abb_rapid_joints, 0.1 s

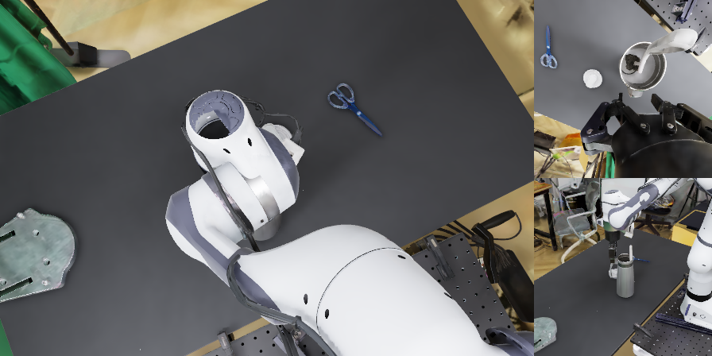R joints 8 -10 4 -144 2 134 -24, 434 92 223, -1 0 -100, -55 83 1, 63. Camera 211 126 1161, 21 -10 -97, -42 -91 0
MoveAbsJ [7.9,-9.6,3.5,-144.4,2.1,134.2,-24.3], vmax, fine, tool0;
g_MoveTo 62.7;

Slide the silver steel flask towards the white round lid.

MoveAbsJ [7.9,-9.6,3.8,-146.3,1.8,136.4,-22.8], vmax, fine, tool0;
g_MoveTo 50.4;
